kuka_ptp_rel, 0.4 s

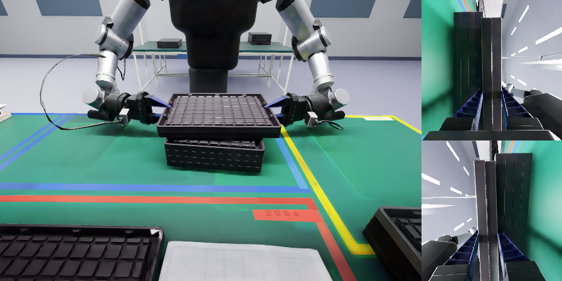R joints -6 -44 28 -63 -153 78 -134, 260 -154 105, 34 94 0, 0 0 -100, 39. L joints -2 44 -21 -59 150 84 134, 257 192 106, 35 -94 0, 0 0 100, 39. Camera 915 -4 406, -84 0 -54, -1 100 1

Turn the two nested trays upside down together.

R: PTP_REL {A1 0.19, A2 -0.44, A3 0.00, A4 -0.78, A5 0.06, A6 -0.71, A7 0.41}
R: GRIP(0.0)
L: PTP_REL {A1 0.10, A2 0.13, A3 0.05, A4 -0.32, A5 0.13, A6 -0.17, A7 -0.07}
L: GRIP(0.0)
